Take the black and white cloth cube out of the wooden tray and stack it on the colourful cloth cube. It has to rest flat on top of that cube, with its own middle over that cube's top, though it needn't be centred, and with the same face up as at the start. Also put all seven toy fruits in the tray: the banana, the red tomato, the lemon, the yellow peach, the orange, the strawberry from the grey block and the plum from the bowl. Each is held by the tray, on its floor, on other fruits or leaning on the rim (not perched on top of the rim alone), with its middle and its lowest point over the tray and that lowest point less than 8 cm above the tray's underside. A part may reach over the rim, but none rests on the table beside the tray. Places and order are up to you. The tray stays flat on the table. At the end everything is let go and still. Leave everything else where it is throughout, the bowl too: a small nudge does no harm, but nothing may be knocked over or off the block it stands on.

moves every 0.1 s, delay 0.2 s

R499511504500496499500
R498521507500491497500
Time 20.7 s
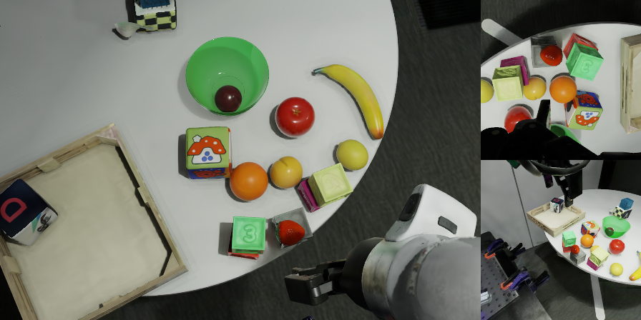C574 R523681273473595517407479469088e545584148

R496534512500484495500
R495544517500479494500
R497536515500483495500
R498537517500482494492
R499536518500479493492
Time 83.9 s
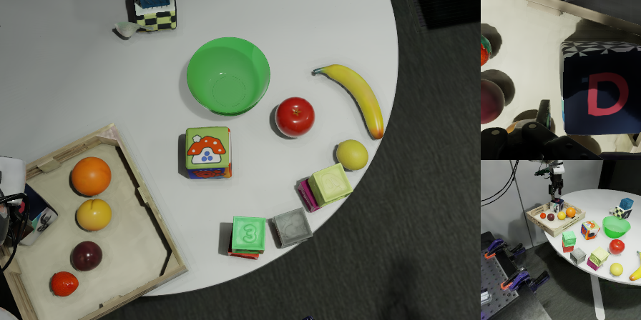C574 R400742303499600500432499573088e466625216

hold
hold
R500498498
R501499498
R501499499
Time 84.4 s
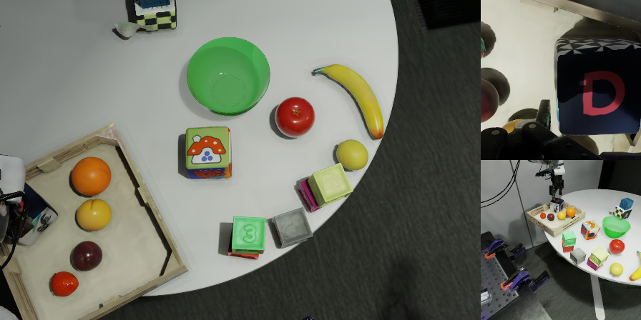C574 R400743304500600501432499573088e465626216

R502499499
R502499499
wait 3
R500504498499496500500
R499509497499492500500
R497517499499492500500
R496524501499494500500
R495522502500495500500
R494522504500496501500
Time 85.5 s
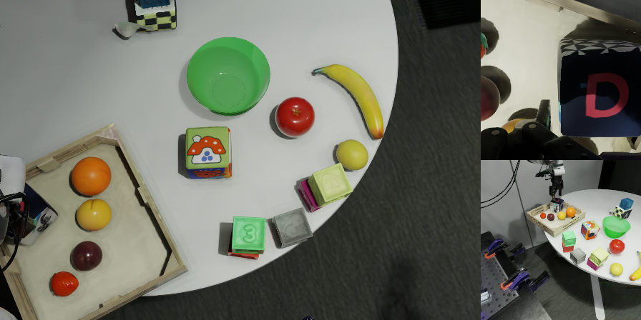C574 R401746302501600499429501570088e465628216

R492521506501497502500
R491519507501497503500
R491518508501497503500
R491517508501498503500
R492515508501498503500
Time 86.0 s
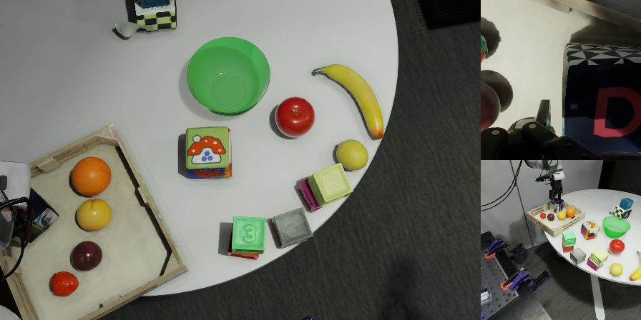C574 R401751302503600499428503570088e464631217

R492513507501498504500
R492508506501498504500
R493503505501498504500
R493501505501497504460
R493501505501497504460
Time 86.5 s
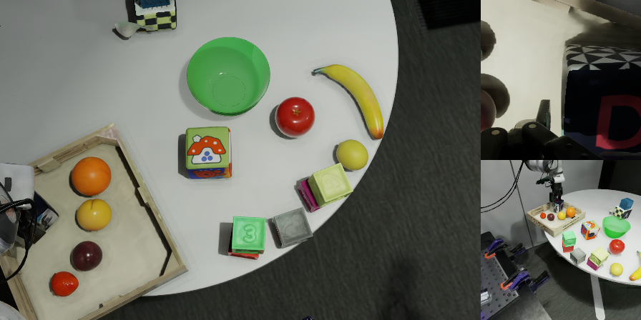C574 R401754302503600499429503570088e463633218

R493501505501497503460
R494501504501498503460
R494502504501498503460
R495502504501498503460
R496501503501499502460
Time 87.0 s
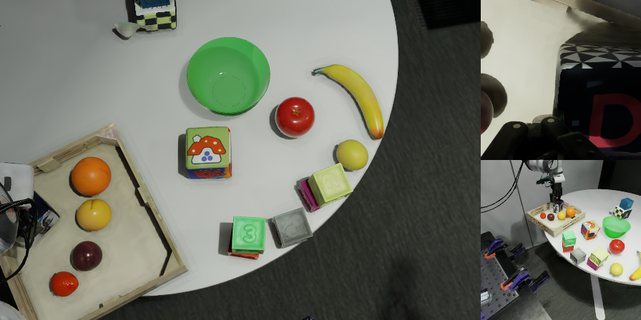C574 R400754302501600500428501569069e463633218

R498501502
hold
hold
hold
hold
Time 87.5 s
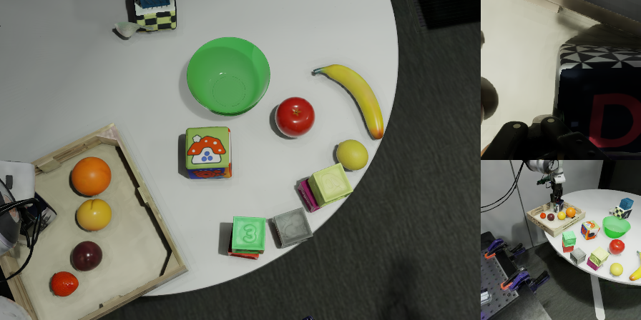C574 R399754303500600500427500569069e464632218

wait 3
R501488500
R501475500
R502455500
R505438499
R519430500498499498490
R533429501498499497490
R546443503498498497490
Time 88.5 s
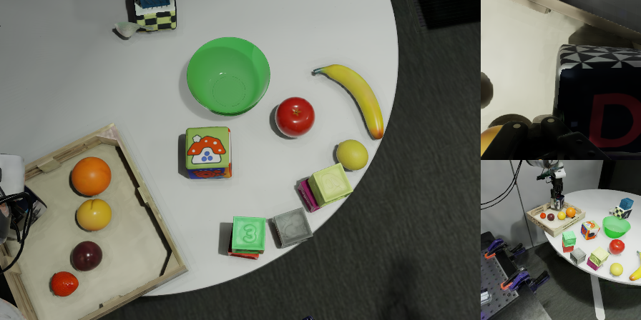C574 R397742306498600502426497568069e466627218

R553457502497498497490
R553471500497498497490
R555479501497497498490
R555483501497496498490
R553484502498496498490
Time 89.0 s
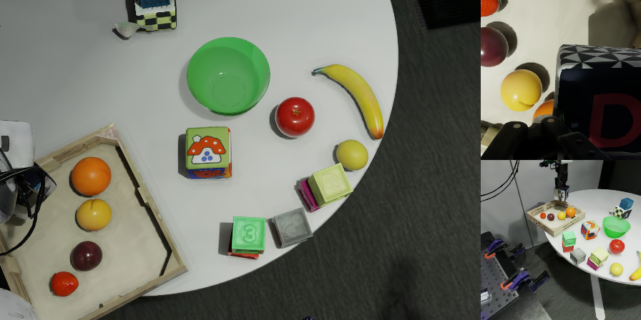C574 R411726311498600502425497566069e473616217

R553485504498496498490
R553485505499496499490
R550487505499496499490
R551488505499495499490
R552489506499495500490
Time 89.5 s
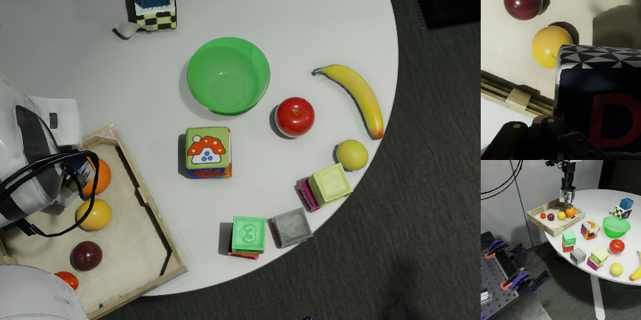C574 R428723316500600500421499562069e479610218

R549490506500495500490
R550492507500495500490
R551492507500495499490
R549493506500496499490
R550494506500496500490
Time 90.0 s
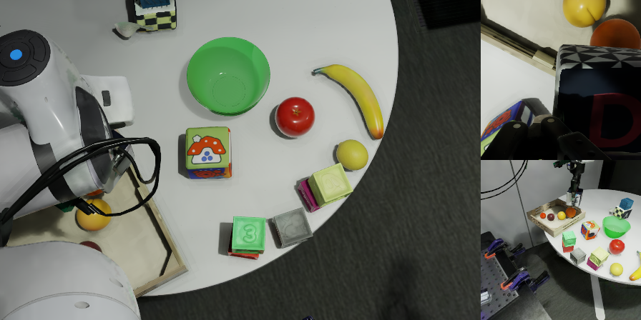C574 R446721321500600500417500556069e486606220

R550495506500496500490
R548495506500496500490
R549497506500496500490
R549498507500496500490
R547499506499496500490
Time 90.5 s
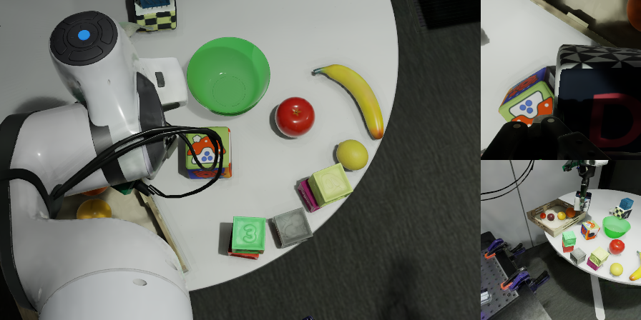C574 R461721326500600500415500552069e490604222

R545504506499496500490
R541507506500497500490
R536510505
R528511503500498500490
R517514500
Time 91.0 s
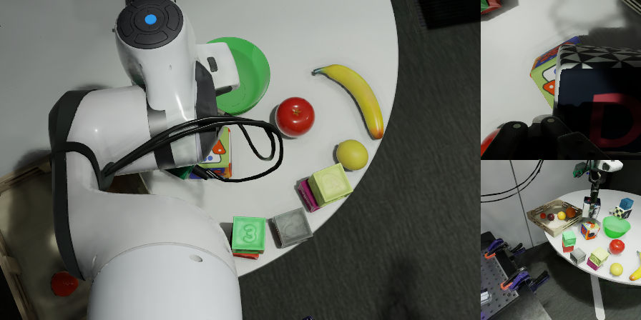C574 R478723331500600500412500548069e495604225

R508517499
R502518498
R500517498
R501514499
R502512499
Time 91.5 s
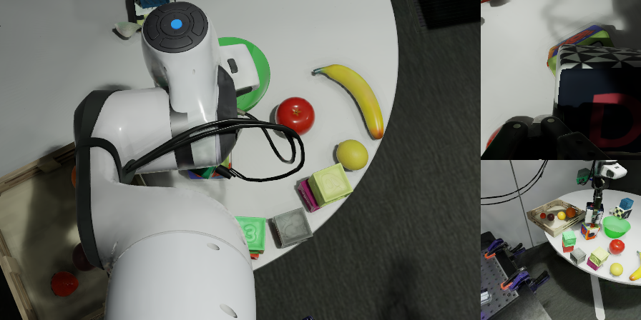C574 R481728331501600500411501546069e495605227

R502511499
R502511499
R501510499
R501507499
R501505499
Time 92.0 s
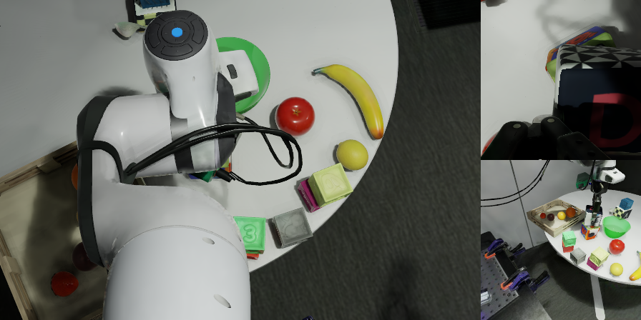C574 R481732331501600500411501546069e495607228

R501502499
R501502499
R501501499
R501501499
R502501499
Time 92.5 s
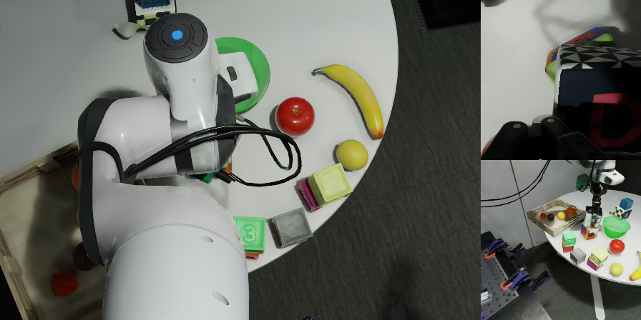C574 R481733331501600500411501546069e494607228

R502501499
R501501499
hold
hold
hold
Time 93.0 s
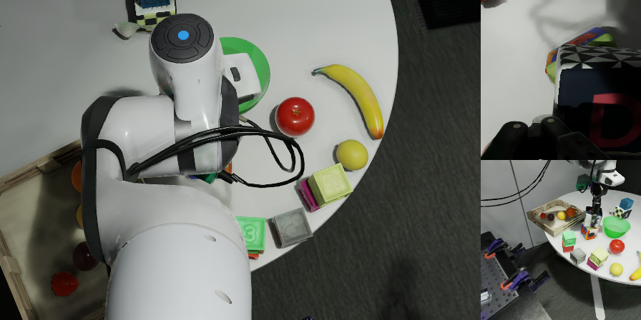C574 R482733331500600500412500547069e495607228

R500500500500500500519
R500500500500500500519
R500500500500500500519
R500500500500500500513
hold
hold
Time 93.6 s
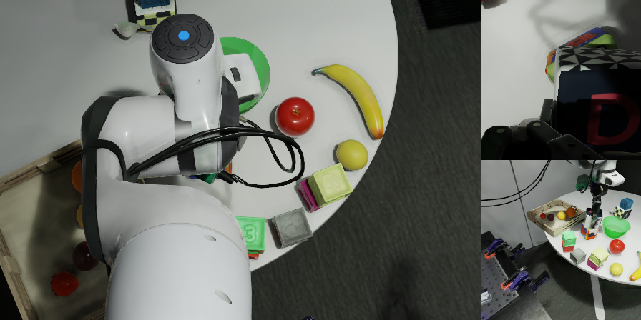C574 R482733331500600500412500547088e495607228

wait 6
R500487498
R501474497
R506455498
R511439498
R527448495498501499500
R540463493498502499500
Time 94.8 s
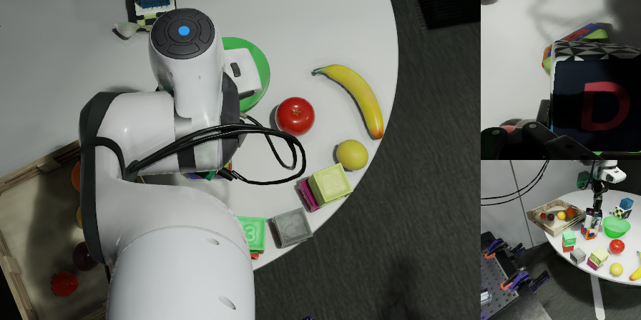C574 R482724333499600502412498547088e497604226

R547480491497503498500
R552496489497503498500
R552503489497502498500
R549505490497502498500
R548507492498502499495
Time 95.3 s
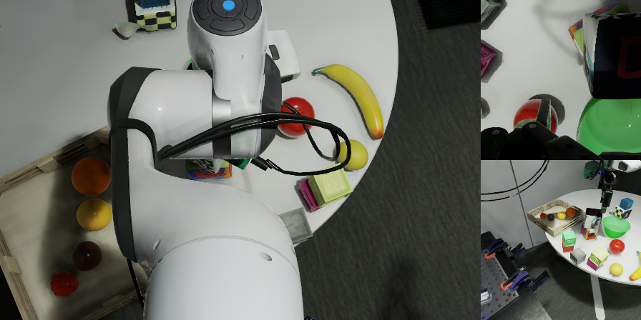C574 R497718332499600501414498550088e502600224

R547508494499503499495
R545509495500503499495
R544512496500503500500
R543515497500503500500
R542516499500503500500
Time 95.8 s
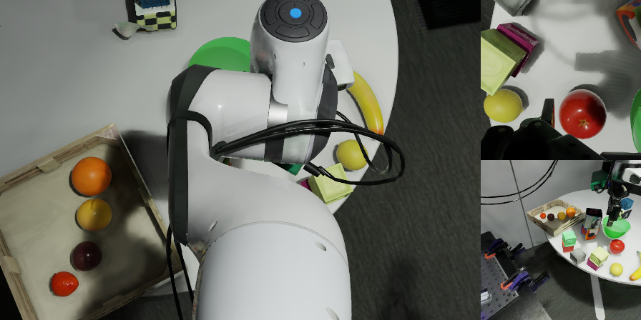C574 R514723331500600500415500553082e506600226

R542520500500503500500
R542522501500503499500
R541523502
R539526502500503499500
R538528502
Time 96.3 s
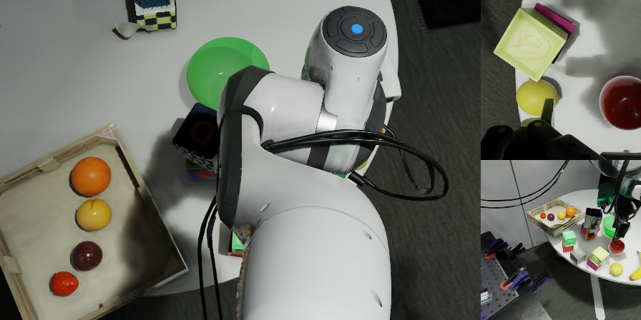C574 R530730329500600500418500557082e511602230

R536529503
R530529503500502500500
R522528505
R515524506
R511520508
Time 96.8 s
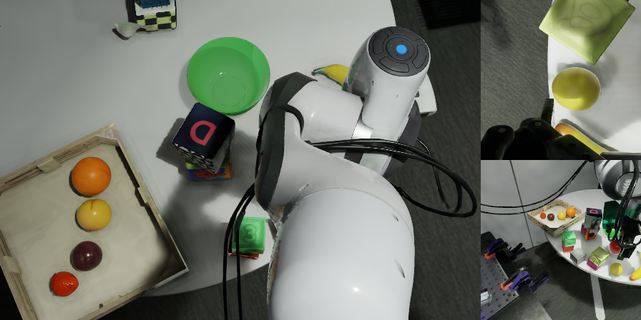C574 R544740328500600499419501559082e514607235

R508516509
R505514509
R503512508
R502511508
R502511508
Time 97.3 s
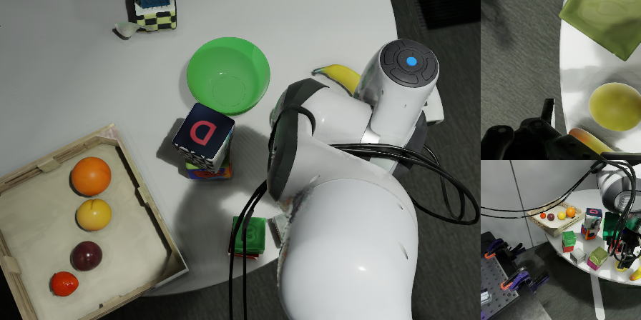C574 R547746328500600499420501560082e515610238

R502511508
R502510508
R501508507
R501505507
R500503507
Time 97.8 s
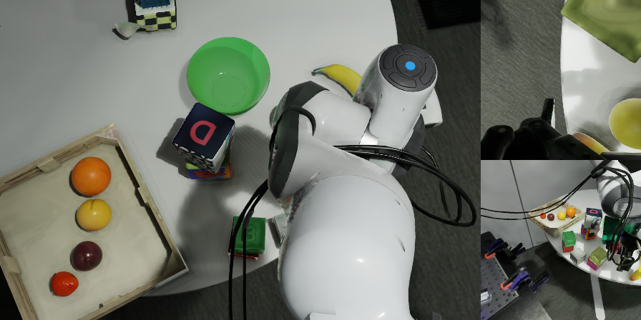C574 R548749328500600499420501559082e515612240

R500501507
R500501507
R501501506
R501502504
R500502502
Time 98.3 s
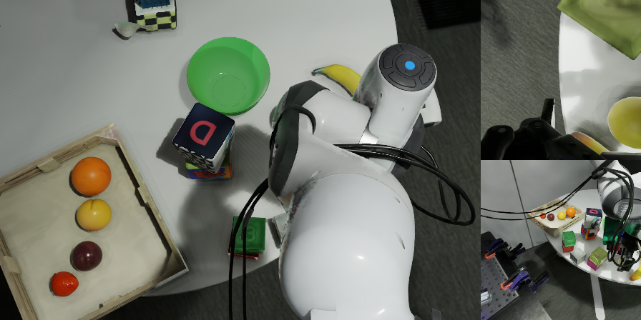C574 R548749329500600500420500559082e515613240

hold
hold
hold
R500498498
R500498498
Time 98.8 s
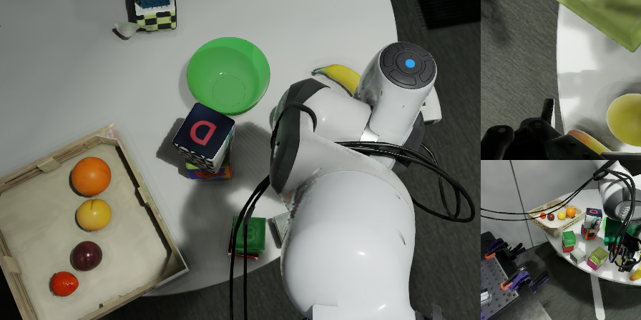C574 R548750330500600500420500560082e516614241

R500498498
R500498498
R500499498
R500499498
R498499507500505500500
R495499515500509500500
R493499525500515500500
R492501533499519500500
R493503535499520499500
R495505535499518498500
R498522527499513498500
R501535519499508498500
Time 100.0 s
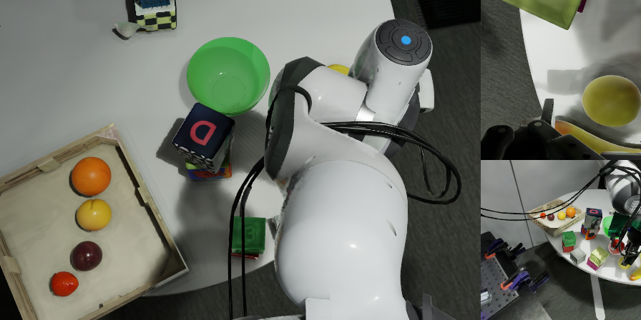C574 R544748340498600501433498574082e515619244

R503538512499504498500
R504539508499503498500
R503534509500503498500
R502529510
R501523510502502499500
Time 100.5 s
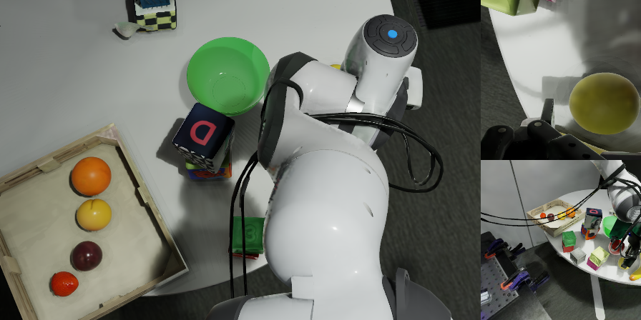C574 R544759342499600498436501577082e515628248

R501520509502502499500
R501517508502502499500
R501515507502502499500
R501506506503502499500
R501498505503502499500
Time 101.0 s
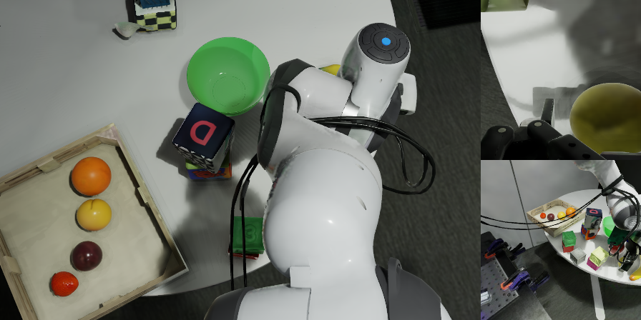C574 R544765342499600497437501577082e515632250

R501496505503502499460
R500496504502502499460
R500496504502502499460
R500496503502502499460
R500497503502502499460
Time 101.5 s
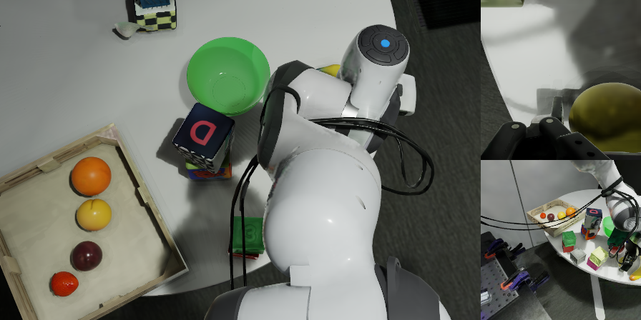C574 R544766343499600498437501577062e515633250

R501497502502502499460
R500498502501501499460
R500498500501501500460
hold
R499499499
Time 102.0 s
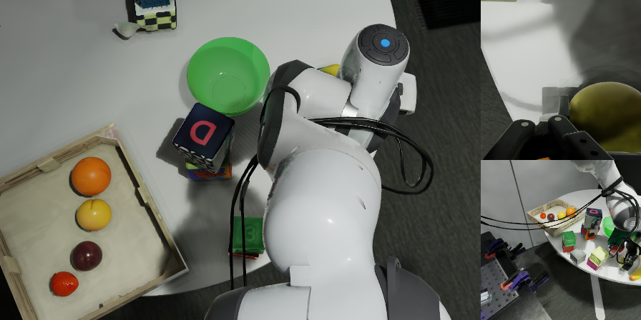C574 R545765344500600500438500578061e515633250

R499499498
R499500497
R500500497
R501500498
hold
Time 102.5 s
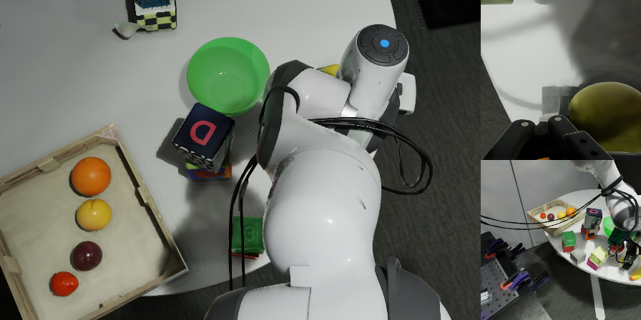C574 R544765344500600500438500579061e515633250

hold
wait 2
R500487500
R500474500
R497453499
R495437496
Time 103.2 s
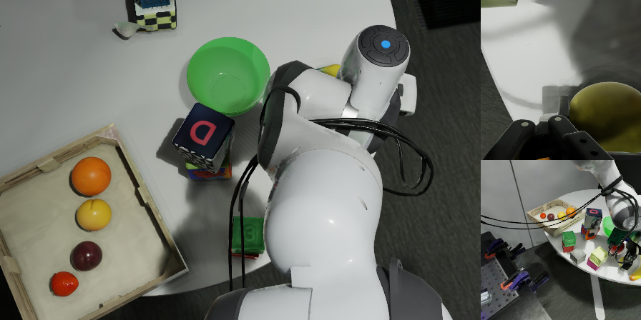C574 R544763344500600501438499578061e515630249

R488428489
R482425483497501499490
R471430477497501499490
R464436473496501499490
R456446469496501499490
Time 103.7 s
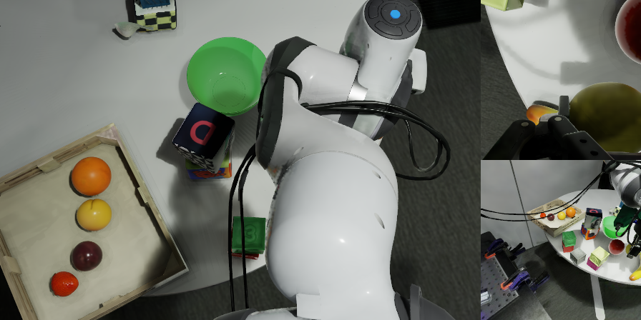C574 R539737345499600503437497578061e513615241

R452453467497501499490
R453464467497501499490
R456473468497501499490
R461479471497502499490
R464484473497502499490
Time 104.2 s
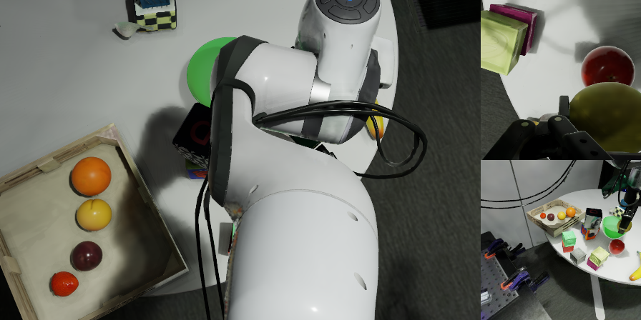C574 R521722338499600502437498577061e508603230

R464486474497502499490
R464487475498502499490
R462489476
R461491476
R462493478
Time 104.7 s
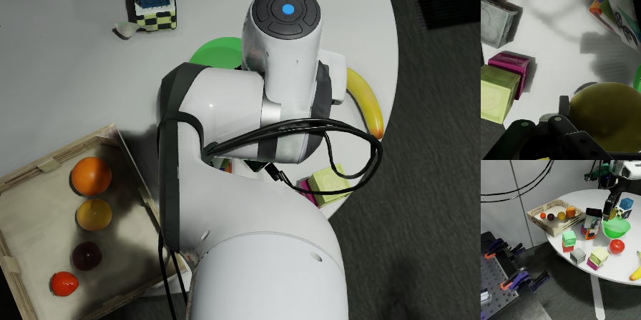C574 R505718330499600501437498578061e504598223

R462496479
R462498480
R462499481
R461501482
R459502482
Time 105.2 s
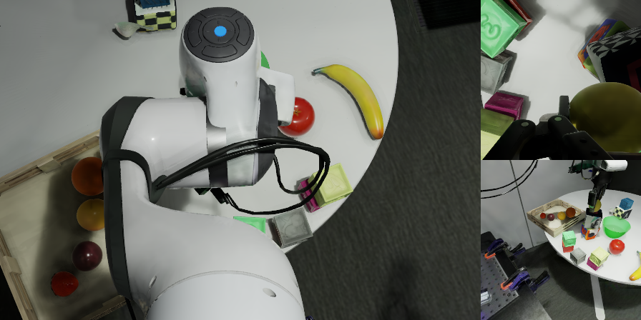C574 R488717322499600500437500578060e501595217

R459503483
R459504483
R459505484
R460506484
R460507485
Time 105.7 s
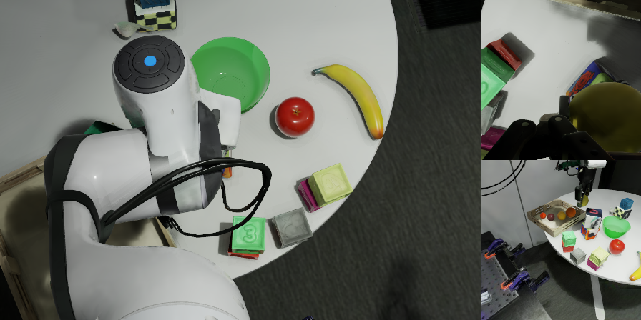C574 R471718315499600500437500578060e497594213

R460509485
R461511486
R461514487
R460516489
R460518490
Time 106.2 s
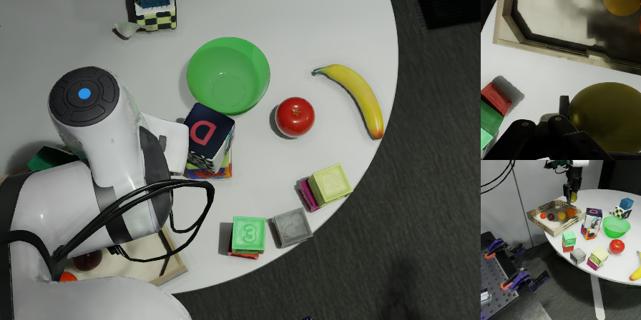C574 R453721306498600499437499578060e492595211

R459520491
R458522493
R457522495
R456523495
R455525496
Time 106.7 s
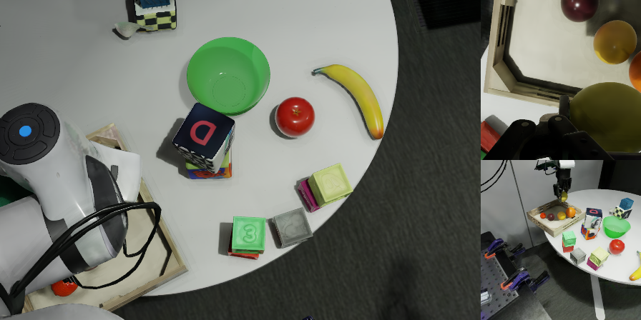C574 R440725299499600500437500578060e487597209

R455526496
R455528496
R455530496
R455531495
R456534496
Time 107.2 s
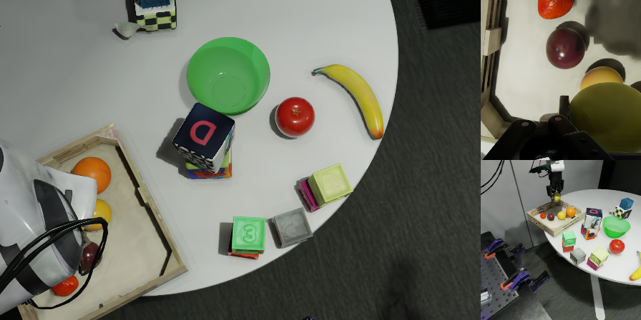C574 R425732293500600500437500577060e480602209

R457537496
R459539497
R464545499
R470548502
R475548504
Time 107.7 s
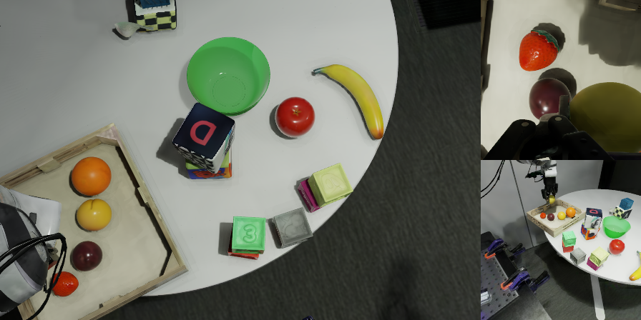C574 R412742288500600500437500577060e473610210

R481541506
R484536508
R487531509
R488528509
R489525509
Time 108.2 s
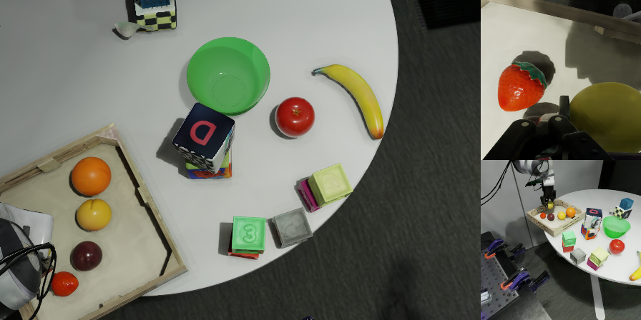C574 R407755287501600500437500578060e467619212

R491523508
R492521508
R493520507
R493519507
R494514506
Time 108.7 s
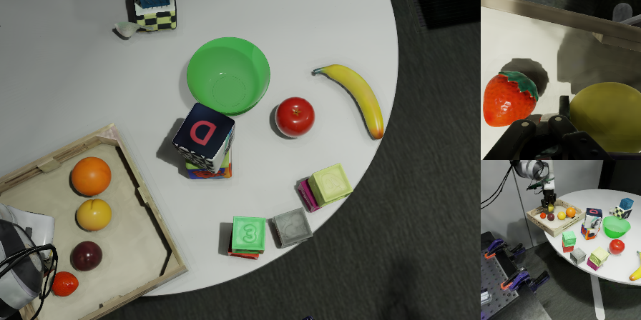C574 R407760287501600500437500578060e465623213

R495509505
R495507505499501501514
R495507504499501501511
R495507504499501501511
R495507504499501501506
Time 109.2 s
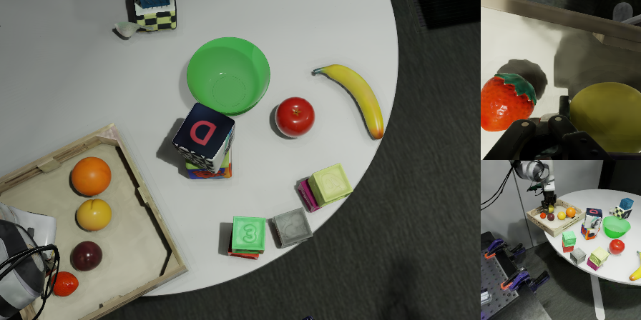C574 R407761288501600501437500578065e465624214

R495507504
R495507504
R495507504
R497507503
R499506502
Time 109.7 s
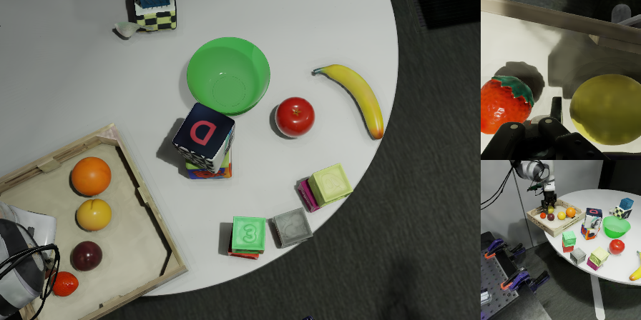C574 R406762288499600500438500579071e465625214

R500503501
hold
R501498500
R502497500
R502497500
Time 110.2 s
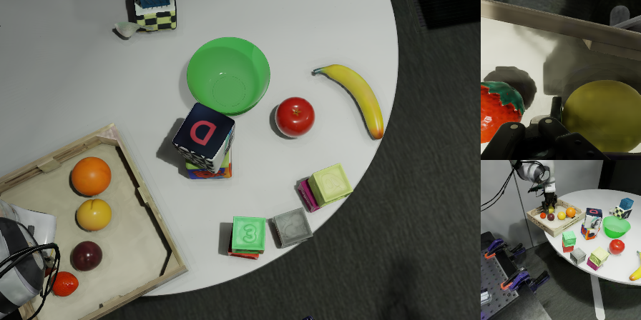C574 R405763289499600500438500578071e464627215

R503498500
R502498499
R502498499
R501498498
R501498498
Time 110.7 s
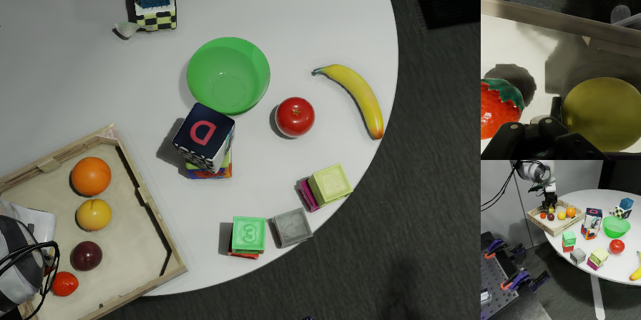C574 R405763289500600500438500578071e465625214

R501498498
R501498498
R501498498
R501498498
R501499498
R501499499
R501499499
R501499499
R501499499
R502487498
R503474497
R506455502
R509441506500498500500
R521437514500496500500
R532439520500493499500
R544449526501490499500
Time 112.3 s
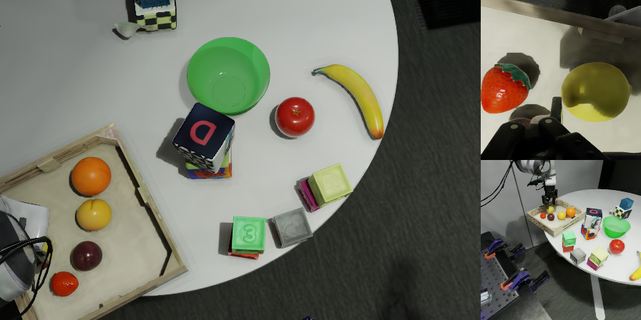C574 R406748291499600499437500578071e468618213

R550458530501488499500
R550470530500488499500
R546477528500488499500
R540483526501488499500
R538486525501488499500
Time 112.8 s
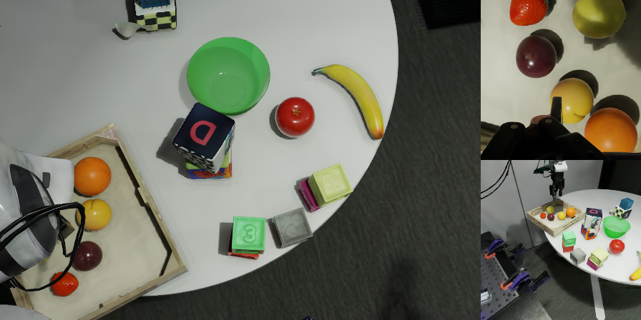C574 R423732301499600499428500570071e478607213

R537487525501487498500
R537488525501487498500
R538488526501487499500
R540489527501487499500
R539489526501487499500
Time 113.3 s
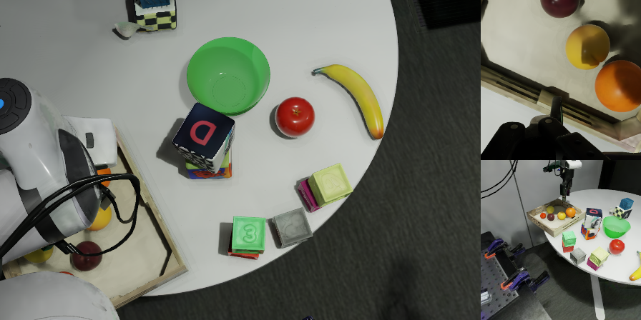C574 R437727310499600499419500559071e484604216

R540490526501486499500
R540491526501485499500
R539492526501485498500
R540493526501485498495
R540494527501485499495
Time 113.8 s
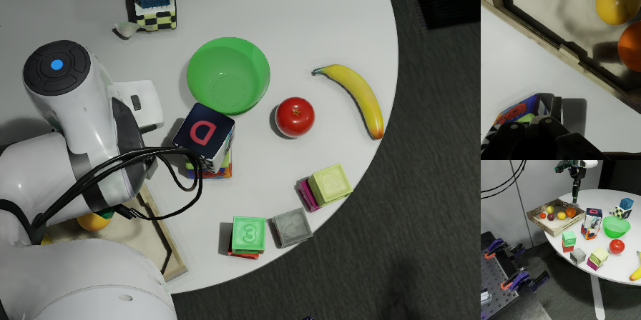C574 R453723319499600499411499545071e490602220

R538495527501485499500
R539495528501485499500
R539495529501484499500
R537496529501484499500
R537497530501484499500
